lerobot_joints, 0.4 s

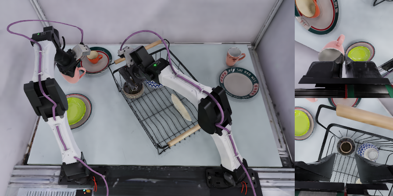R joints 45 126 116 -35 -1 -2, 404 102 146, 48 51 -72, 73 -68 0, 68. L joints 14 126 125 -81 18 68, 437 392 142, 21 -28 -94, -82 -58 -1, 5. Camera -176 13 958, 51 3 -86, 2 -100 -2
{"right_j1.pos": 45.0, "right_j2.pos": 126.2, "right_j3.pos": 115.7, "right_j4.pos": -35.5, "right_j5.pos": -1.4, "right_j6.pos": -1.6, "right_grip.pos": 80, "left_j1.pos": 13.6, "left_j2.pos": 126.5, "left_j3.pos": 125.1, "left_j4.pos": -80.7, "left_j5.pos": 17.7, "left_j6.pos": 67.6, "left_grip.pos": 6}

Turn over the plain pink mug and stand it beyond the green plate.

{"right_j1.pos": 45.0, "right_j2.pos": 126.2, "right_j3.pos": 115.4, "right_j4.pos": -35.5, "right_j5.pos": -1.4, "right_j6.pos": -1.6, "right_grip.pos": 79, "left_j1.pos": 13.5, "left_j2.pos": 126.1, "left_j3.pos": 124.5, "left_j4.pos": -82.1, "left_j5.pos": 18.5, "left_j6.pos": 68.4, "left_grip.pos": 0}
